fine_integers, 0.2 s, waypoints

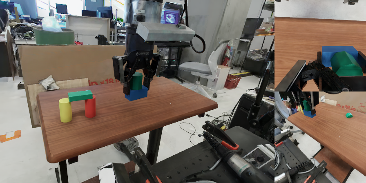R 472 86 93, 0 -2 -100, -10 99 -2, 59. Camera 112 310 273, 78 -49 -40, -50 -86 9
47240,8577,9305,1609,-31326,361,5949

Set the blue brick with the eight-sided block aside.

46402,6215,6458,1539,-31414,84,1939
